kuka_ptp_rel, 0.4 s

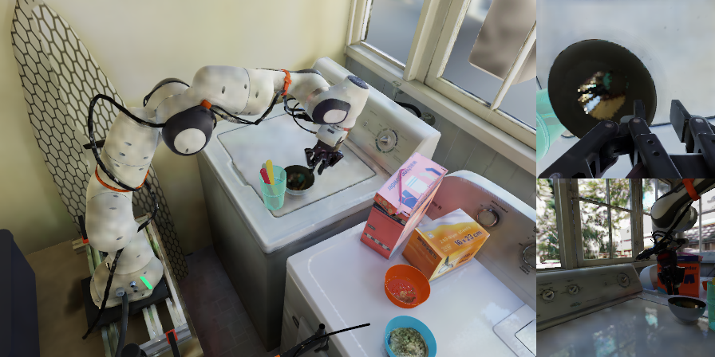R joints -8 29 4 -83 3 99 99, 636 -35 90, -22 12 -97, 93 -26 -25, 30. Camera 90 -729 899, 33 63 -70, 89 -46 0

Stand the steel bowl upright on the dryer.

PTP_REL {A1 0.09, A2 0.18, A3 0.08, A4 -2.64, A5 -0.02, A6 2.79, A7 -0.02}
GRIP(27.5)
